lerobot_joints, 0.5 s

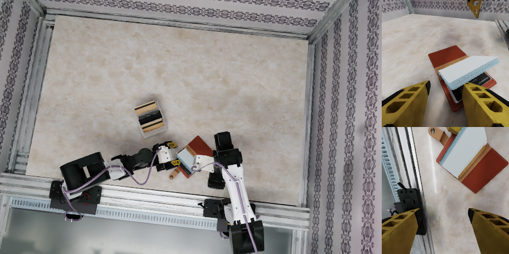R joints 15 69 47 -73 -12 -71, 139 -230 97, -14 16 -98, 99 -5 -15, 80. L joints -57 112 30 55 7 3, 196 -74 27, 34 -83 -45, -93 -38 0, 50. Camera 55 -150 1451, 18 2 -98, 11 -99 0
{"right_j1.pos": 14.9, "right_j2.pos": 69.1, "right_j3.pos": 47.5, "right_j4.pos": -73.0, "right_j5.pos": -11.8, "right_j6.pos": -71.5, "right_grip.pos": 86, "left_j1.pos": -57.5, "left_j2.pos": 111.6, "left_j3.pos": 30.0, "left_j4.pos": 55.0, "left_j5.pos": 7.3, "left_j6.pos": 3.2, "left_grip.pos": 53}

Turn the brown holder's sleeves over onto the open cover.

{"right_j1.pos": 14.9, "right_j2.pos": 69.1, "right_j3.pos": 47.5, "right_j4.pos": -73.0, "right_j5.pos": -11.8, "right_j6.pos": -71.5, "right_grip.pos": 86, "left_j1.pos": -57.1, "left_j2.pos": 110.6, "left_j3.pos": 34.0, "left_j4.pos": 50.2, "left_j5.pos": 7.7, "left_j6.pos": 3.4, "left_grip.pos": 54}
